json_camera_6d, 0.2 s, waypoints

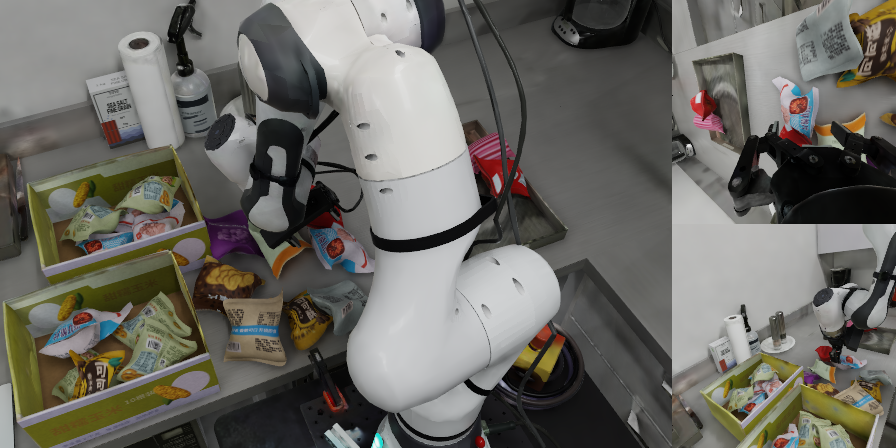R -35 14 1308, 44 47 76, -81 57 13, 87. Camera 1103, -1 -65 -76
{"arm": {"position": [-0.035, 0.014, 1.308], "rotation": [0.372, 0.678, -0.634, -0.815, 0.566, 0.127], "gripper": 0.087}}

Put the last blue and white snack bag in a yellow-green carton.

{"arm": {"position": [-0.033, 0.015, 1.309], "rotation": [0.373, 0.677, -0.634, -0.815, 0.566, 0.125], "gripper": 0.087}}
